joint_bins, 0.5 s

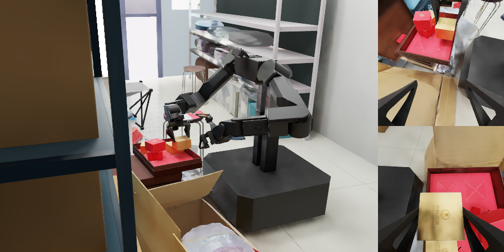R joints -41 18 46 -75 -51 57 62, 422 8 110, -7 65 -76, 100 7 -3, 80. L joints 30 -66 -45 101 58 -43 -35, 366 248 165, 24 -65 -72, -94 -33 -2, 99. Camera 989 1685 829, -32 -88 -34, -94 34 0

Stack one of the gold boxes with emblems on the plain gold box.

128 129 129 127 128 127 127 197 128 128 128 128 128 128 128 254
